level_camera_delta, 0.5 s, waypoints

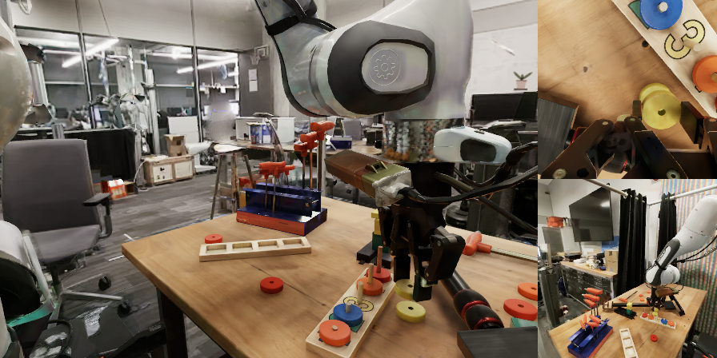R 181 230 396, 0 100 1, -21 -1 98, 36. Camera 277, 0 21 98, 100 2 0

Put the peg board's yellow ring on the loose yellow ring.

R502504501499502499465
